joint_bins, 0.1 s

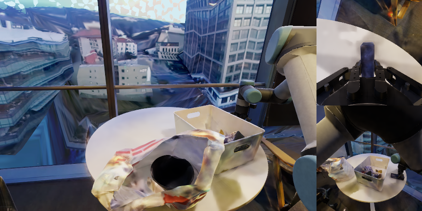R joints -221 -35 75 -129 -90 45, 655 -385 43, -1 0 -100, -100 -8 1, 27. Camera 59 521 543, 82 -44 -36, -47 -89 2

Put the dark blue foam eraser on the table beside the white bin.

128 128 128 128 128 128 1
